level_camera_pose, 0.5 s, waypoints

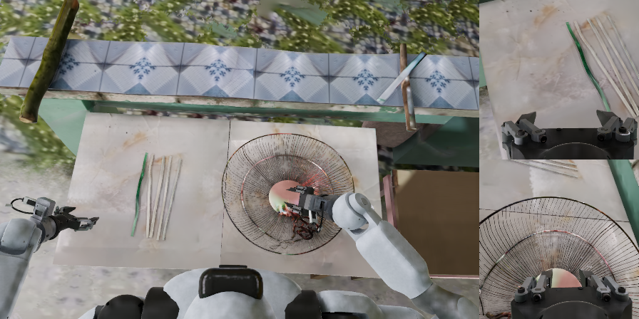R 174 1212 349, -46 80 38, 18 -34 92, 40. L -489 1224 292, 21 88 42, 93 -4 -37, 89. Camera 1379, 1 93 37, 100 -1 0
R543803337454580538518466592040 L378806323521588542593496463089

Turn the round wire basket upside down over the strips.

R521807350467593513454472584039 L354788303532581549584499446089
